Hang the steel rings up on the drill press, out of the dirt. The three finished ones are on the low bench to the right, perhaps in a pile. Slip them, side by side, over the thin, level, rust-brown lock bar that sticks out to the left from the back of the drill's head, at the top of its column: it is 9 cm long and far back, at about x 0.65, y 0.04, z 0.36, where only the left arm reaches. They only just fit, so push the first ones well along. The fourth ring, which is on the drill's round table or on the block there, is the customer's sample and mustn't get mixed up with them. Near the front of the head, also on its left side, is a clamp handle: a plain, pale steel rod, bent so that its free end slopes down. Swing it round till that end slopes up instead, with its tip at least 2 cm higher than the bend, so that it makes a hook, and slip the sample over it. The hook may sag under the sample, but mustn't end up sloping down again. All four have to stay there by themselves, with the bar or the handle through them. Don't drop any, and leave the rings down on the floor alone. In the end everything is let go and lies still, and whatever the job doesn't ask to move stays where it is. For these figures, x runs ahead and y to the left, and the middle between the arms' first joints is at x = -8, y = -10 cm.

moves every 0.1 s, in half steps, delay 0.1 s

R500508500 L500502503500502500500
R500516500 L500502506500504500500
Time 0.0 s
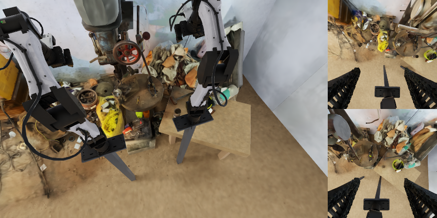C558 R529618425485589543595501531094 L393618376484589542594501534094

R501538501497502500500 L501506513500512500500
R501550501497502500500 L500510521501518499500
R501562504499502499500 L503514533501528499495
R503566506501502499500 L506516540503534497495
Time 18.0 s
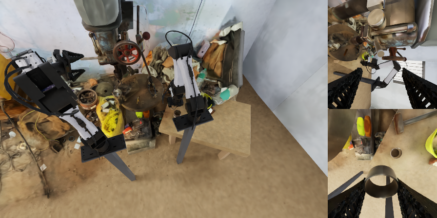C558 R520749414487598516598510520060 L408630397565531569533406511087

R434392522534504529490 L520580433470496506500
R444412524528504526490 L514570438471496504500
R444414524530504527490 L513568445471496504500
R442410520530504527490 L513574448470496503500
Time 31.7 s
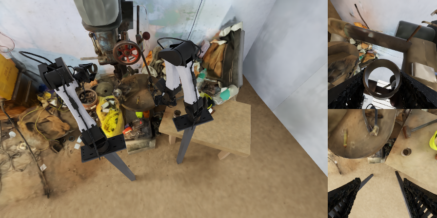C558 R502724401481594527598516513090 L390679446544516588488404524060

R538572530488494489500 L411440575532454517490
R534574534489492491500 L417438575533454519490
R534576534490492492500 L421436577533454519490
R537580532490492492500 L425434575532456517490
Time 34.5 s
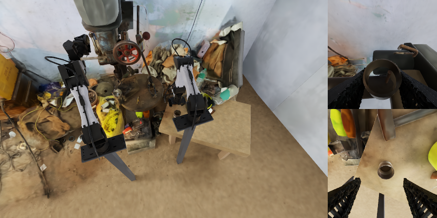C558 R529780435496600508599503516091 L376660493514494599499400494060

R525540450481500491500 L471482513511480503490
R524534446482500492500 L468482510511480503490
R521532443482500492500 L468484507511480503490
R520530442481500493500 L467482505511480503490
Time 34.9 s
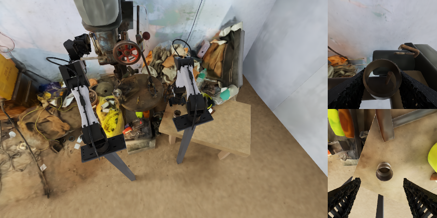C558 R530782436497600507599502516091 L376660494514495599499400495060

R520530442481502493500 L466480504514480504490
R521530443482502492500 L466478504514480504490
R518526449485502495500 L470480503512482505490
R513514467489500497500 L476478500511484503490
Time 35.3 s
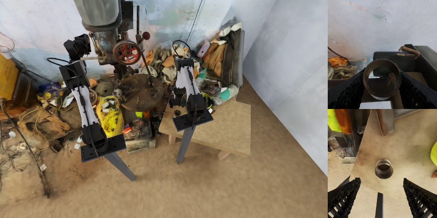C558 R531785432498600502599501516091 L375661495511495599499400495060

R506504489 L480476499511488503490
L489476499510492505490
R498498507 L494484500506498503490
R498498504 L499492499
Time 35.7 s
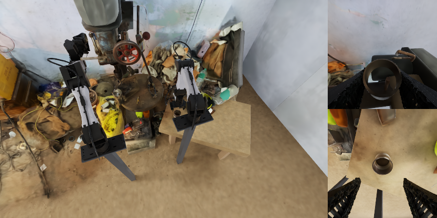C558 R533786429500600498599501516091 L372658495505491599500400490060

R498498504
L501506499
L500506500
L501506499
L501506499
L501506499
L500506500
L500506500
L500506500
L500506500
L500506500
L500506500
L503506500
L503506500
R499502501 L504506502
R500504503 L504504502
R500510503 L512504505
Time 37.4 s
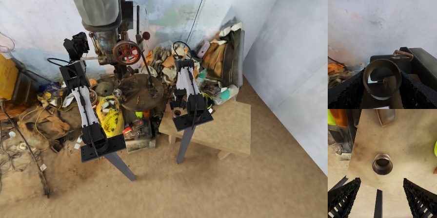C558 R533786429500600499599501516091 L372657495505489599501401489060

R500518500500502500500 L517502507500502500490
R502528496 L526502511
R502538485 L537500515500506500490
R504542475 L546500518499506499490
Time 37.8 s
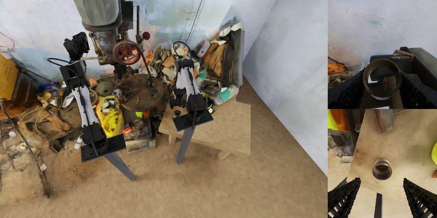C558 R532787433499600502599501516091 L373657495506489599501401489060

R504542472494502500500 L547500519500506500490
R504538475494502500500 L546498518500506500490
R505538479 L540498515500506500490
R504536480 L536500513
